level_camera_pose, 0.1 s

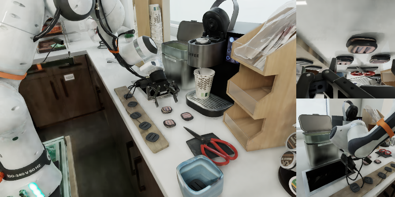R 49 442 713, 23 64 -73, 96 -1 29, 84. Camera 478, -4 49 87, 100 9 0
R512611428523564427596499529084

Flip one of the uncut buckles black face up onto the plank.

R511614429520564426596501527084
